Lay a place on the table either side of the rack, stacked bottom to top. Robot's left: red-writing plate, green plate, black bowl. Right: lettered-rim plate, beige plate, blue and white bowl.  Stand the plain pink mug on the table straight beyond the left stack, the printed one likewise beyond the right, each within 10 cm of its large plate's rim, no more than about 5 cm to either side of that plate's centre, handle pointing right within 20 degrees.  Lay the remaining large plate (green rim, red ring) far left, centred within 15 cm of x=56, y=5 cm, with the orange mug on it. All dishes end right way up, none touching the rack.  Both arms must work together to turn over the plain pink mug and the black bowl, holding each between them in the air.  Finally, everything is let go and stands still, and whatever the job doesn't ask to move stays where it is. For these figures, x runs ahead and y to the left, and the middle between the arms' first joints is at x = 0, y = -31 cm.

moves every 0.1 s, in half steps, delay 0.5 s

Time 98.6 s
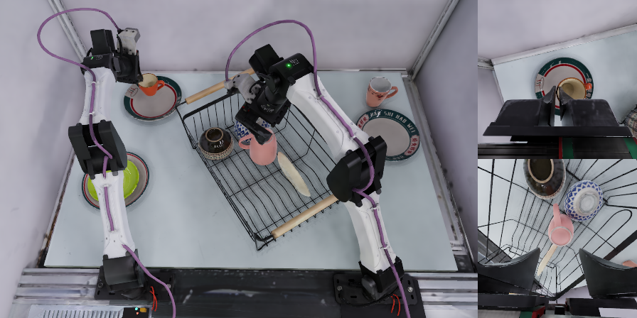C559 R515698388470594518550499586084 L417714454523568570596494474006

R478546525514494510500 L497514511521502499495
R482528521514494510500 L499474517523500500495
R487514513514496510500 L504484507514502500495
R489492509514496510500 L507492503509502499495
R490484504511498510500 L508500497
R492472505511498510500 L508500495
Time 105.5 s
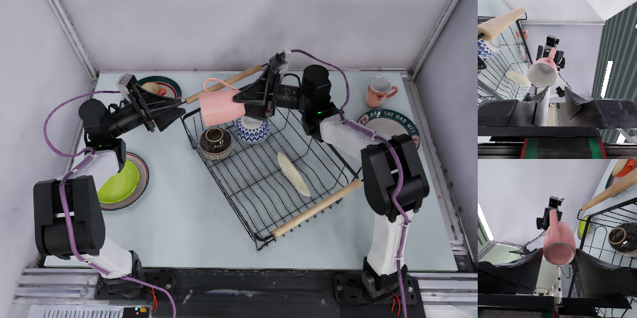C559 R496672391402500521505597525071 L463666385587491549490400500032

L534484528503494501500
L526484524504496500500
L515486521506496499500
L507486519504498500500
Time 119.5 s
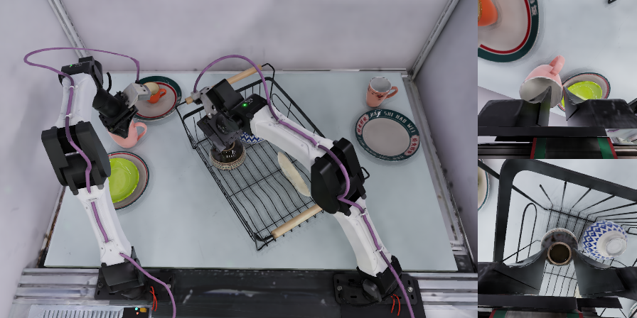C559 R484713392460582540570499571055 L411719402533594514555493417025

R497506502
R500528500
R502532496494500494490
R502530496494500494490
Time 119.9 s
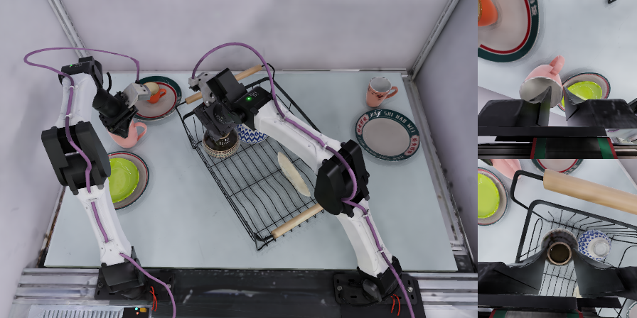C559 R480698395451572549570499571055 L411719402533594514555493417025

R502530496494500494490
R502530496494500494490
R502530496494500494490
R501528497495500496490
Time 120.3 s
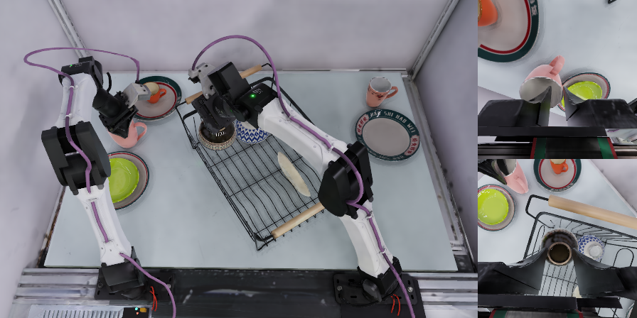C559 R480695396450569551570499571055 L411719402533594514555493417025

R502524499495500496490
R502520499
R500510500
hold
R502496499
R500494500
R502494499
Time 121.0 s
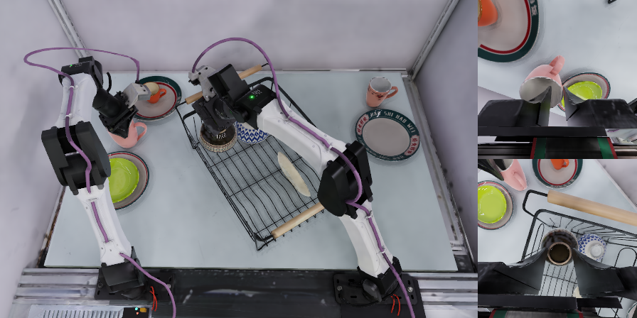C559 R480698396451571550570499571055 L411719402533594514555493417025

R502494499
R500494500
R500494500
R500494500
R498494501
R498494501
R490508511502500503490
R481522519505500504490
R474540526
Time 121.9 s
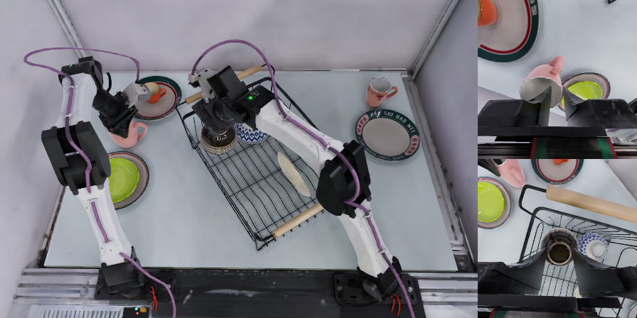C559 R480699396451572549570499571055 L411719402533594514555493417025

R469558533
R470568531
R474564526
R481548519
R487536513502500503490
R491530508
R492532505501500502490
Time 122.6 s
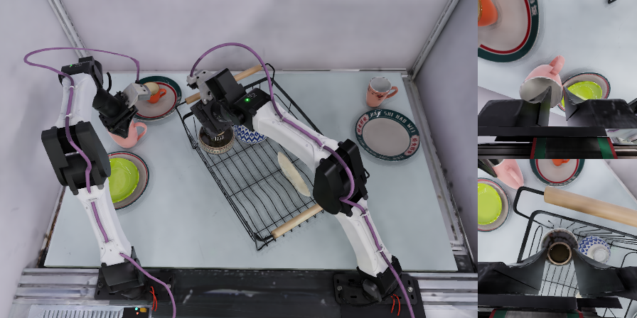C559 R477706398451572550570499571055 L411719402533594514555493417025

R494528506
R494518506
R493514507504500502514
R491512508504500502508
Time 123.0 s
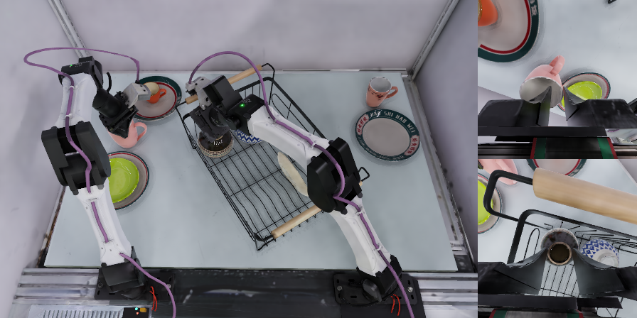C559 R476711399452572549570499571055 L411719402533594514555493417025

R494516506505500504508
R501528497
R511544488
R518544479494500494500
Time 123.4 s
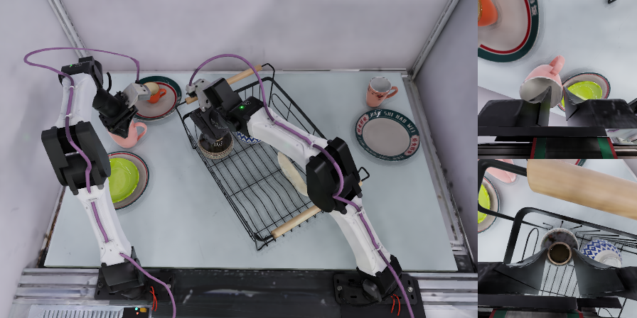C559 R476713400451572550570499571060 L411719402533594514555493417025

R514524484
R517518485494500494500
R516520483494500494500
R516518483494500494500
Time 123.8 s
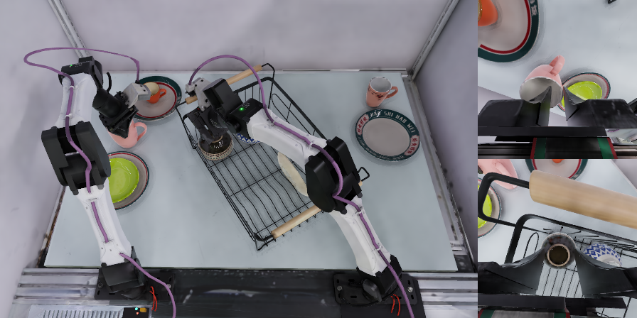C559 R475716401450570551570499571063 L411719402533594514555493417025

R517520485494500494500
R517520485493500493500
R517518485493500493500
R515518486493500493500
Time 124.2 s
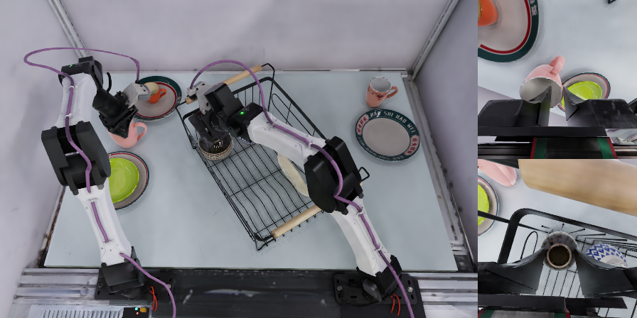C559 R475716401449569551570499571063 L411719402533594514555493417025

R513518487493500493500
R511518488494500494500
R511516491496500493500
R509516492496500493500
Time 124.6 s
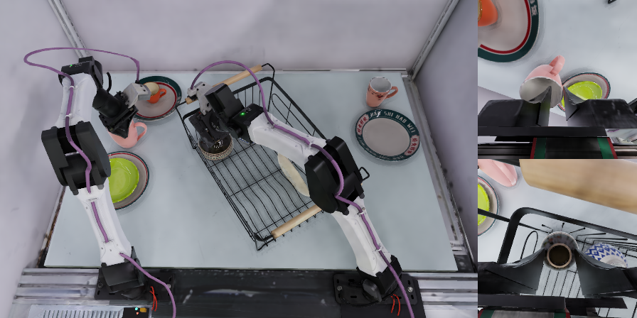C559 R475716400449569552570499571063 L411719402533594514555493417025

R507516493497500495500
R507514496
R505512497
R503512498
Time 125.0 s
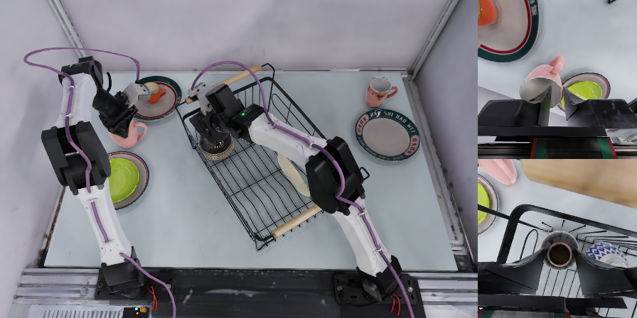C559 R476716400449569551570499571063 L411719402533594514555493417025

R503512498
R503512498
R503512498
R503512498
R503512498
R503512498
R503510498
R503512498
R503510498
R503510498
R504510500
R503502498
R502494496497500495500
R502492496498500497500
R505490497
R504490500
R503492498
R503494498
R502496496
R502500496
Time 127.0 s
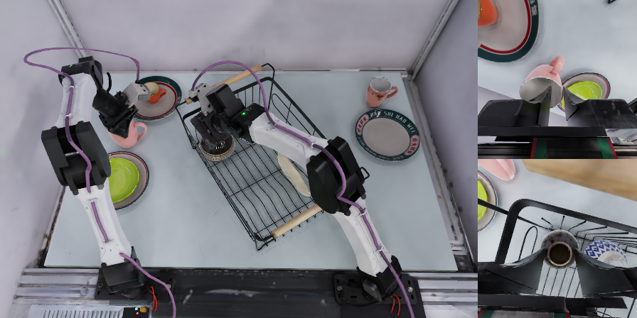C559 R477716399450571550570499571063 L411719402533594514555493417025

R502502496
R502502496
R503502498
R502502496
R502502496
R502502496
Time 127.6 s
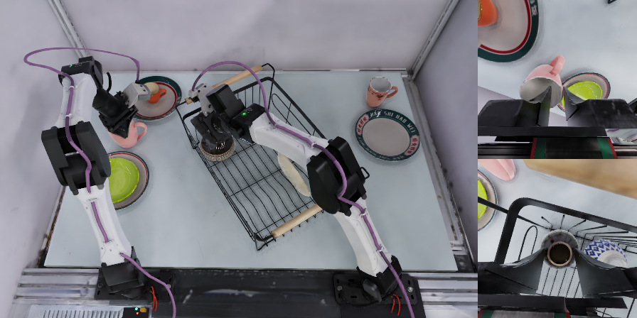C559 R477716399450570551570499571063 L411719402533594514555493417025

R503502498
R503502498
R502502496
R501502497
hold
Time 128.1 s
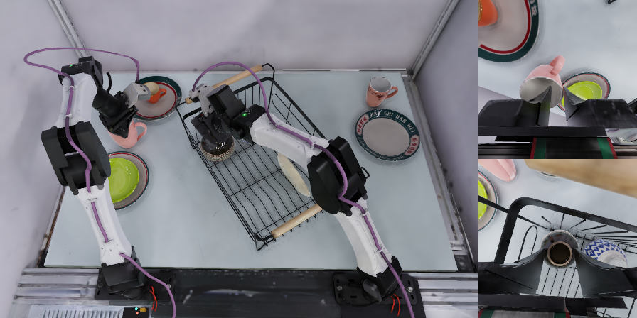C559 R477716399450570551570498571063 L411719402533594514555493417025

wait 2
R502492496
R504482495496500498500
R502478496
R498474501498500501500
R493472504503500505500
R491470508508500509500
R491472508508500509500
R493474507508500509500
R489480509507500512500
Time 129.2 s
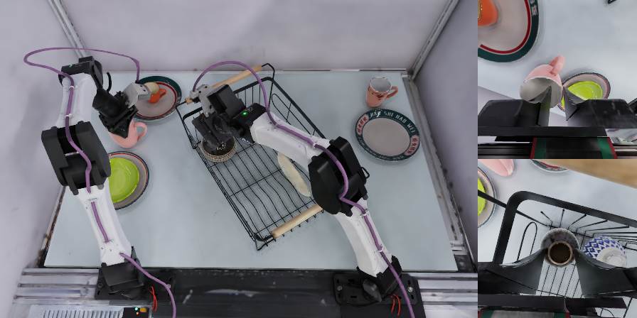C559 R479716397453574548570498571063 L411719402533594514555493417025

R486486511507498512500
R486492511506498510500
R487498510505498508500
R487498510505498508500
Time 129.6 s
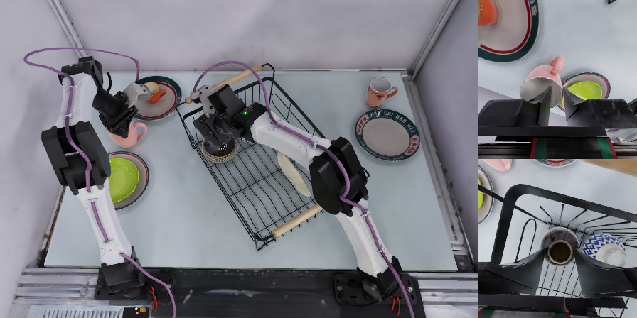C559 R480716396453574548570498571063 L411719402533594514555493417025

R487498510505498508500
R487498510504498507500
R487498510504498507500
R487498510504498507500
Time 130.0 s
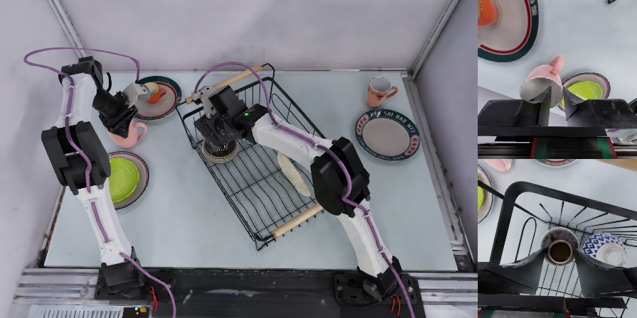C559 R480716396453573549570498571063 L411719402533594514555493417025

R487498510504498507500
R487498510504498507500
R487498510504498507500
R487498510504498507500
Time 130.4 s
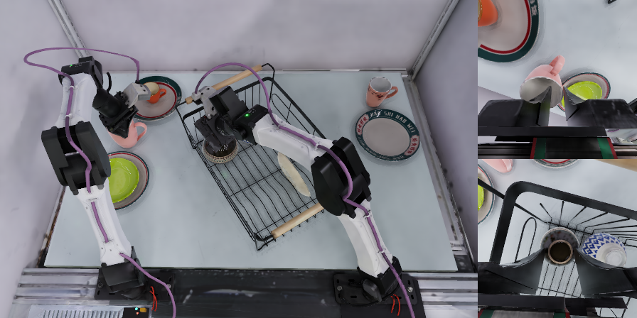C559 R480716396452573550570498571063 L411719402533594514555493417025

R487498510504498507500
R487498510503498505500
R487498510503498505500
R487498510503498505500
R487498510503498505460
R487498510503498505460
R487498510501498506460
R487498510501500506460
R487498510501500506460
R487498510503500505460
R489498509
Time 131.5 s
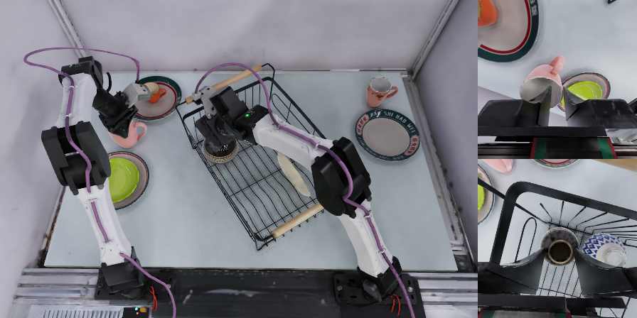C559 R480716396452572550570498571061 L411719402533594514555493417025

R493498507
R493496507
R492494505
R493492504500500504490
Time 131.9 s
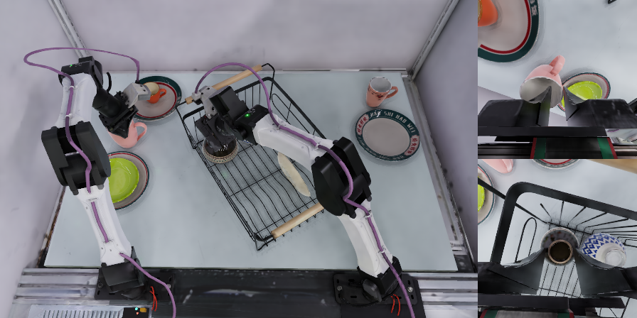C559 R480716396452572550570498571060 L411719402533594514555493417025

R495492503499500503490
R499476498
R504460495498500501490
R506438491
R508420490
R506404491502500503460
R502386496507500507460
R493368507514500515460
R479352523524500523490
R470356531530500529490
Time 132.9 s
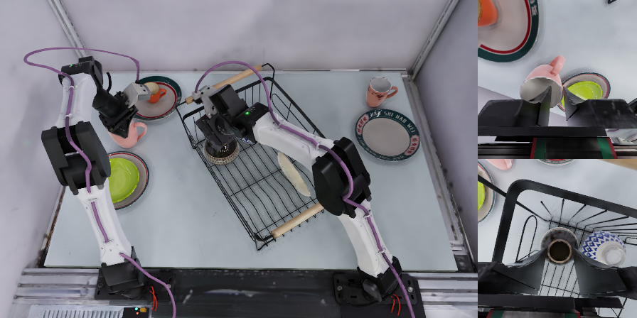C559 R482715394455576546570499571056 L411719402533594514555493417025

R464366537531500530490
R466378536531500530490
R466378536531500530490
R465378538531500530490
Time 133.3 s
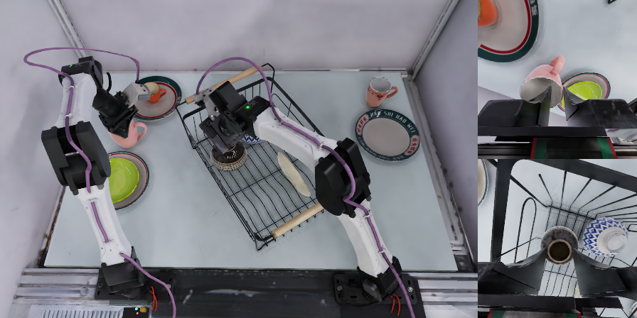C559 R486713389461583539570499571056 L411719402533594514555493417025

R465378538531500530490
R464380537531500530490
R469392533529500527490
R476412526524500523490
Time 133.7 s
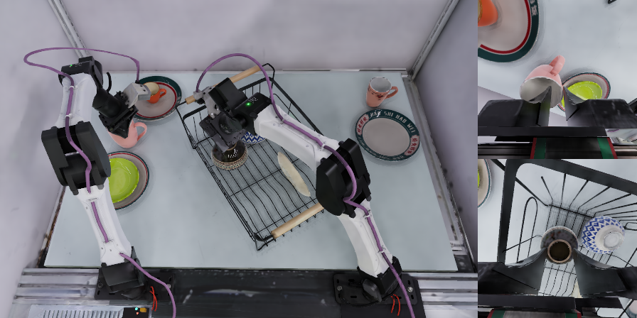C559 R486712389461583539570499571056 L411719402533594514555493417025

R482432521518500517490
R486458516512500511490
R490486511506500506490
R496508505
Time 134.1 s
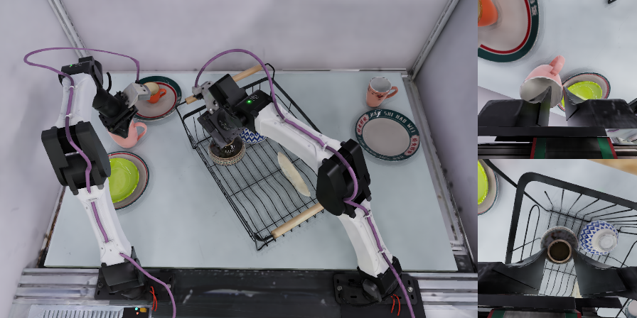C559 R484706392457579544570499571056 L411719402533594514555493417025

R500518500
R502518499
R502518499
R502518499
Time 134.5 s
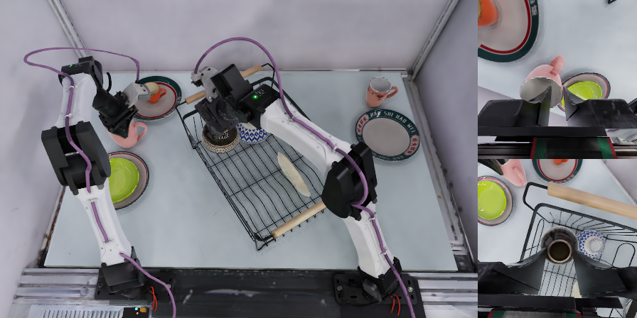C559 R482695394451571550570498571056 L411719402533594514555493417025

R502518499
R501518497
R501518497
R501516497
R501514497
R500512500
R500510500
R500510500
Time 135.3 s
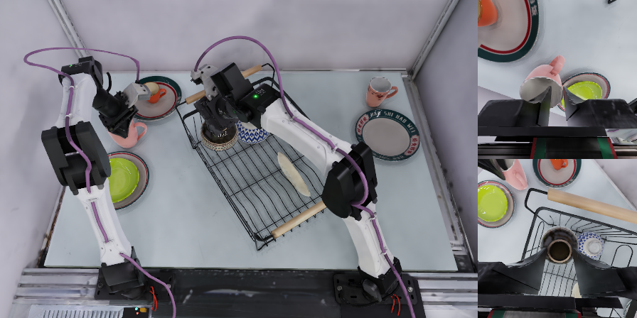C559 R482695394451571551570498571056 L411719402533594514555493417025

R500508500
R500508500
R500508500
R500508500
R500508500
R500506500
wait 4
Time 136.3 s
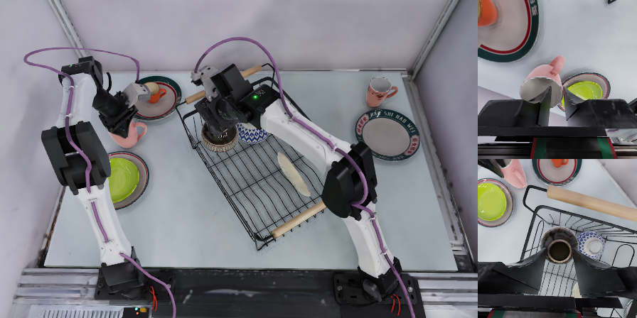C559 R482696394451571550570498571056 L411719402533594514555493417025

hold
R510480494491498512490 L504476488494500499500
R522464486481496523490 L507452474488500496500
R545436489470500542490 L506418480496498493500
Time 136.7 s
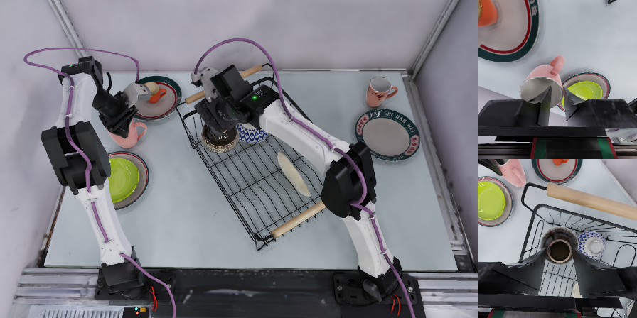C559 R482697394451572550570498571056 L411719402533594514555493417025

R562400490463506561490 L505402485501498490500
R554370488460510576490 L530410477515496474500
R533348484461512585490 L554414469527492460500
R492348476460510591490 L581426440531490448500
R466362467457506590490 L597404437544488442500
R445376454450500590490 L606388436555486437505
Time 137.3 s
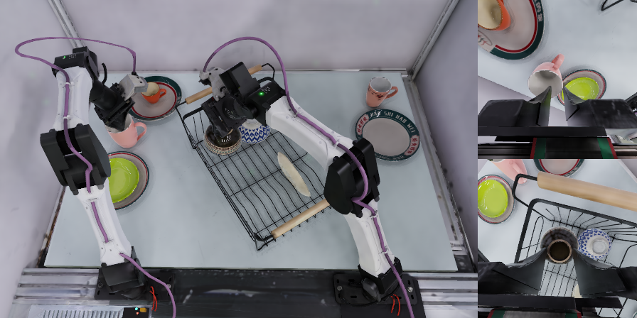C559 R491698396443572539571520568056 L411704404533592520556499417025

R441376450446498588490 L611388433559484433505
R438366449446496588490 L608394428557486429505
R444352455448496587490 L605392426556486427500
R444352455447494585490 L597386425556492427500
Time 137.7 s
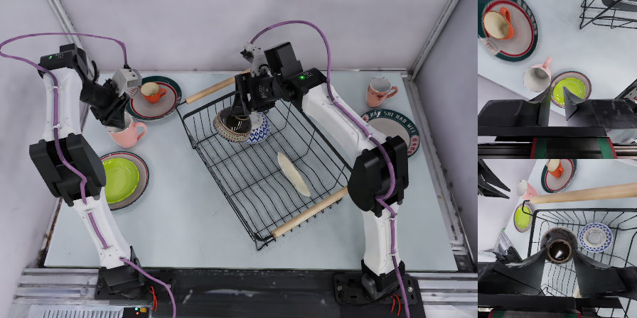C559 R496686399426557536566552554056 L420695393547584528558495419025

R445356454446492583490 L594386420553494430500
R441380450443490578490 L593396426547500435500
R440404448440488575490 L592408431540504440500
R437442445446486557490 L581444452523508450500
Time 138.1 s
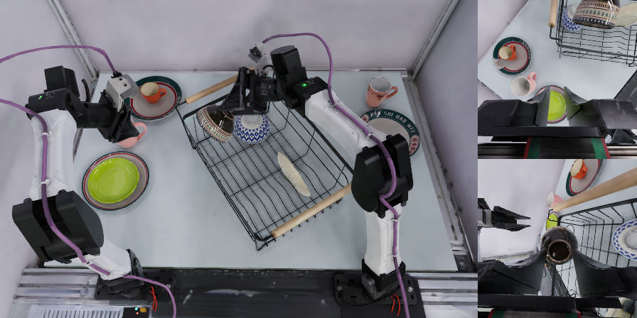C559 R488681395411537526545584531056 L436679377563557553564500423030

R437480447448484542490 L572476467507510458500
R455494462464488525490 L540492492498506471500
R475494478476492515490 L518504510493502481500
R490482487487496510490 L502506518494496490500
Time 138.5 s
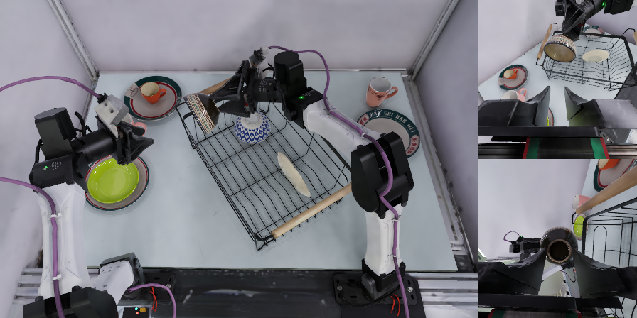C559 R482671393403512523514599505056 L449665362572521567568501427030

R494474490494498509490 L497508518496496493500
R494478490495498508490 L497512518495496496500
R494482490496498505490 L494514518
R494484490 L498516515
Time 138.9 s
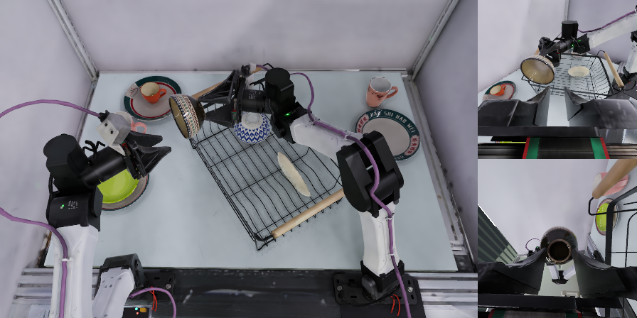C559 R474672388401502516500599485056 L459660355578505562562495422030

R495490492 L497514511
R495492492 L499506506
R496492493
R498492497
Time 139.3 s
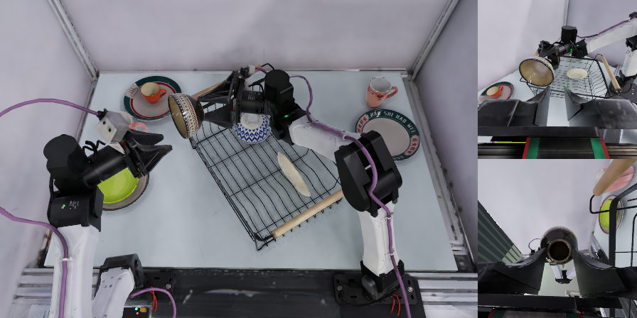C559 R474670388401500516497599483056 L459660356578504562562493422030

R502494499
R503494501
R503494501
R503494501
